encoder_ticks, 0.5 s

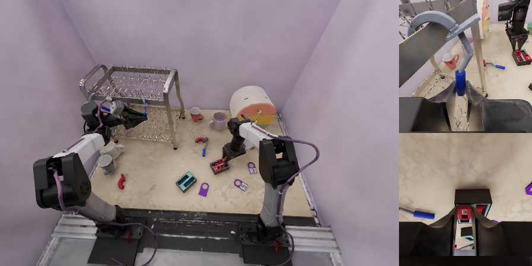R joints 15 116 85 -60 -3 80, 346 -168 48, -3 5 -100, -91 -42 0, 22. L joints 15 92 62 31 78 12, 419 242 283, 44 -90 0, -88 -43 -22, 15. Camera -91 -47 801, 63 4 -78, 4 -100 -1
2213,3363,3020,1362,2014,2959,22,2215,3100,2756,2406,2940,2179,15

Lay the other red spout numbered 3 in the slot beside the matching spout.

2211,3361,3024,1359,2011,2957,33,2215,3101,2751,2412,2940,2175,40
